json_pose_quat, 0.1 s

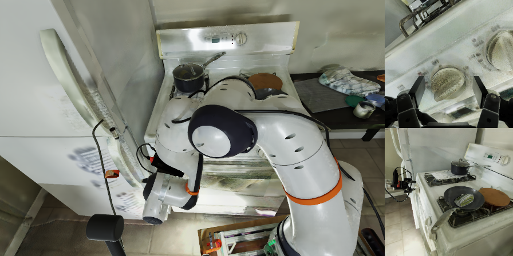R 435 395 -56, 96 -19 -20, -27 -82 -50, 68. Camera -149 286 700, 69 -1 -72, -11 -99 -9
{"arm": {"position": [0.435, 0.395, -0.056], "rotation": [0.108, -0.723, 0.278, -0.623], "gripper": 0.068}}

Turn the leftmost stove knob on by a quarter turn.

{"arm": {"position": [0.410, 0.402, -0.054], "rotation": [0.108, -0.724, 0.279, -0.622]}}
